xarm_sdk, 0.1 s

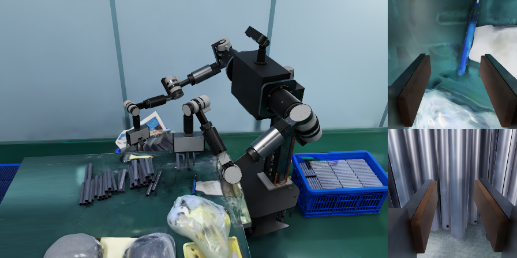R 650 -261 329, 0 0 -100, 95 30 0, 26. L 516 320 646, 0 0 -100, -97 25 0, 36. Camera 905 1476 1674, -28 -78 -56, -94 34 0
right.set_servo_cartesian([650.0, -261.3, 329.4, 179.9, -0.3, 107.5])
right.set_gripper_position(301)
left.set_servo_cartesian([515.8, 319.7, 646.0, 179.9, 0.0, -104.7])
left.set_gripper_position(417)

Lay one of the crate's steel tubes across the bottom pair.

right.set_servo_cartesian([652.1, -260.2, 323.1, 180.0, -0.1, 107.5])
right.set_gripper_position(283)
left.set_servo_cartesian([515.8, 319.5, 646.1, 180.0, 0.1, -104.7])
left.set_gripper_position(429)
